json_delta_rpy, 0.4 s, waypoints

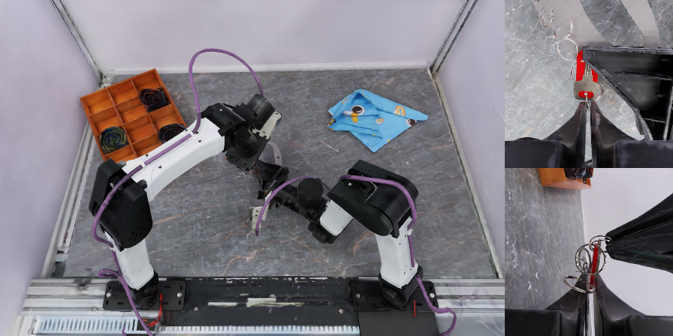R 314 24 105, 55 84 -2, 22 -11 97, 7. L 291 48 141, 30 -18 -94, -53 -85 -1, 3. Camera -164 2 955, 49 4 -87, 1 -100 -4

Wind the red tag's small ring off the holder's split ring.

{"right": {"position": {"x": 1.2, "y": -0.6, "z": 4.6}, "rotation": {"roll": -5.5, "pitch": -7.2, "yaw": 0.7}, "grip": 0.00}, "left": {"position": {"x": 0.5, "y": -1.2, "z": -6.7}, "rotation": {"roll": 3.2, "pitch": 5.8, "yaw": 0.3}, "grip": 0.00}}
